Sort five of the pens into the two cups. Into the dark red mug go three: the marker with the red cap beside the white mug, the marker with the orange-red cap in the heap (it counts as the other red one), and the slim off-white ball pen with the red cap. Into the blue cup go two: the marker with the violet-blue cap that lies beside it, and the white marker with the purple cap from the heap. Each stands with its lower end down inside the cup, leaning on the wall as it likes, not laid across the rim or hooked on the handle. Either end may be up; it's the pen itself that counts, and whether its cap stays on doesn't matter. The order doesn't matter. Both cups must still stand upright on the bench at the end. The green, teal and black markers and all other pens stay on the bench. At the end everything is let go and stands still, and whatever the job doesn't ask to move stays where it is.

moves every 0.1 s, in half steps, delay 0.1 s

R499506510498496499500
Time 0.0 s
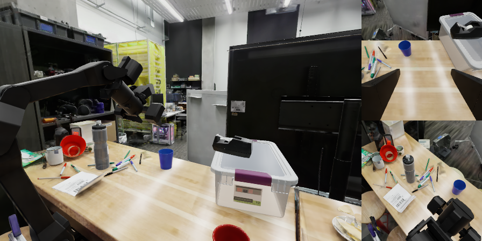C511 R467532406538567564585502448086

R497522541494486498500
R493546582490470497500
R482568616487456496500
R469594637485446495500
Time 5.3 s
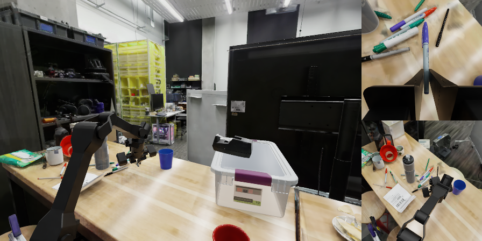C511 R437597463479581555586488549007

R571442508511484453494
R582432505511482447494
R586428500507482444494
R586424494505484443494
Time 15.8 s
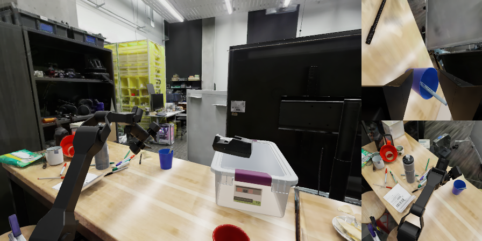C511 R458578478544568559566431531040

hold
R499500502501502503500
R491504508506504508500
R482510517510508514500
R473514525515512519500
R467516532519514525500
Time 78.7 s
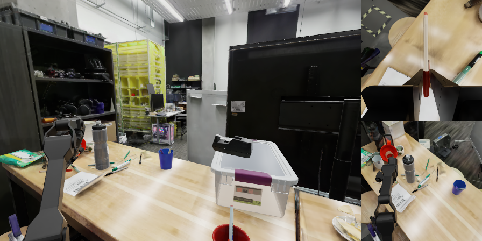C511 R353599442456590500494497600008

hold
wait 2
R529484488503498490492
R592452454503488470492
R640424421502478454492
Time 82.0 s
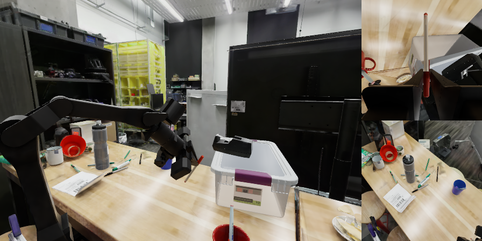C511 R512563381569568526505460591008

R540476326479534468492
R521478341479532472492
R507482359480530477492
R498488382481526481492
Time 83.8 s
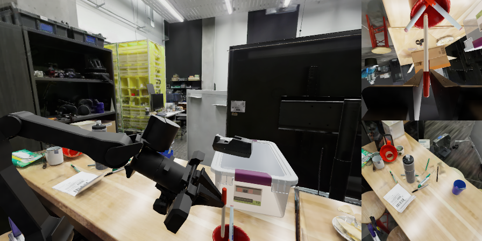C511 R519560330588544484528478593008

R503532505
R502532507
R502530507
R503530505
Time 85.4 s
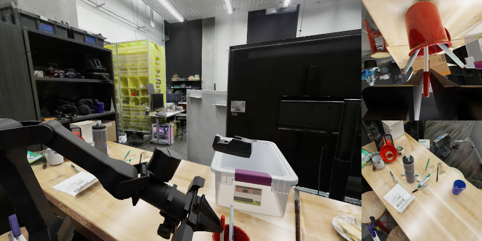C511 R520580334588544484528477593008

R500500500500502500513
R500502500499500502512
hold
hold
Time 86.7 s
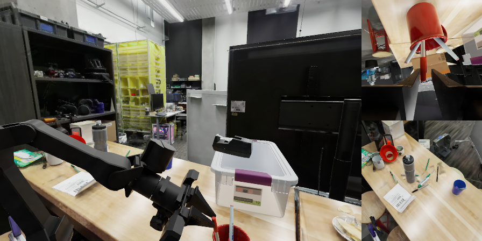C511 R515574335588545483529478593032

R482478503501500498508
R489488501
R496496499
hold
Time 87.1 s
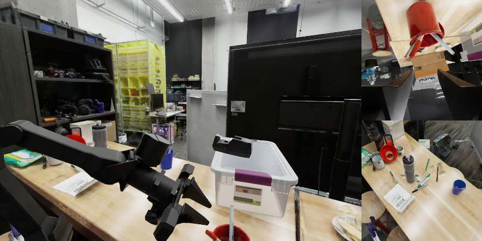C511 R513571336588544484528478593040

hold
hold
R495492503
R485472508502496501500
R470448514504492501500
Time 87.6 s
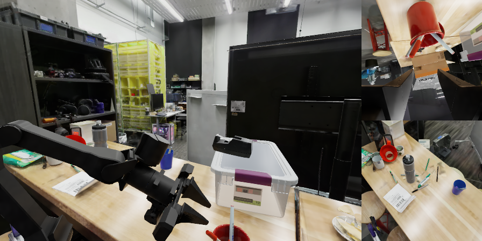C511 R511569336588544484528478593040

R455434515506490502500
R448434513506490502500
R450444507504492501500
R463464503504494501500
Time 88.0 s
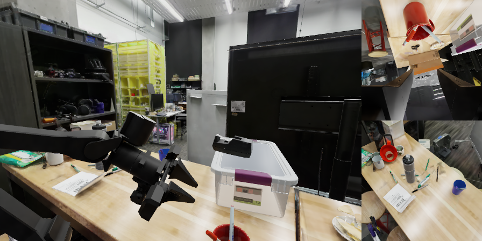C511 R503558338589545491523475594040

R483486501
R496498499
hold
hold
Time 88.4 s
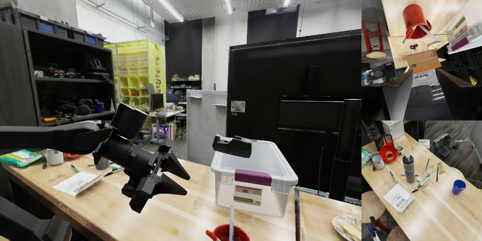C511 R500555339588546493521474594040

hold
hold
hold
hold
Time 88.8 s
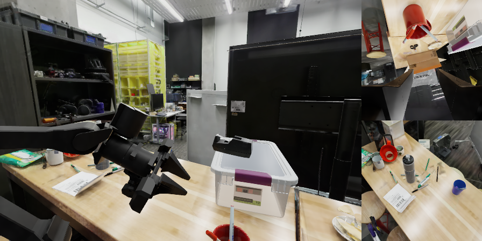C511 R500555339588546493521474594040

hold
hold
hold
hold
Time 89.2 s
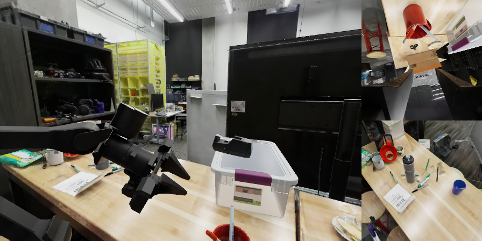C511 R500555339588546493521473594040

hold
hold
hold
hold
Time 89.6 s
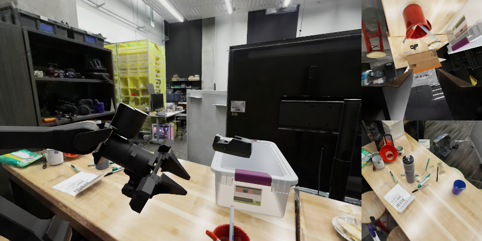C511 R500555339589546493521473594040

done
